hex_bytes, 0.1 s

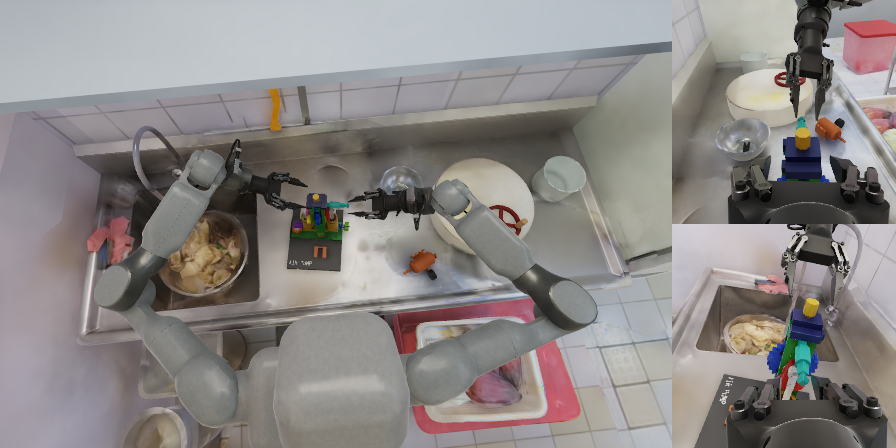R 31 986 406, -85 52 11, -1 -23 97, 36. L -110 947 428, 86 51 -3, -4 2 -100, 68. Camera 1285, -1 94 34, 100 2 0

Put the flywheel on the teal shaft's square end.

6F67C973183A76278F7BC7FE7F77EF8008008003C1
